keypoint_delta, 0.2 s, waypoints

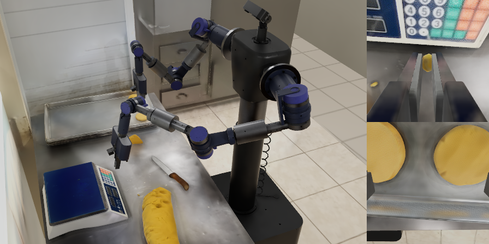R -253 1197 1985, -2 100 0, -36 0 93, 90. L -306 1183 1374, -22 97 -8, -42 -2 91, 8. Camera 1310, 0 56 83, 100 0 0

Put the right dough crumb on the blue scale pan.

R500500500499500504502500496 L453480485454480465454480475
